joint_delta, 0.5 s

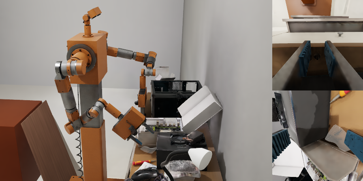R joints 94 -106 -47 -135 20 90 49, 381 -399 103, 77 -1 -64, -64 1 -77, 88. L joints 13 83 9 -97 104 -81 -91, 324 102 15, 0 1 -100, 1 100 1, 22. Camera 473 -1775 862, -10 93 -34, 99 10 0

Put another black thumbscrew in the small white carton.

L503501502507502503502499
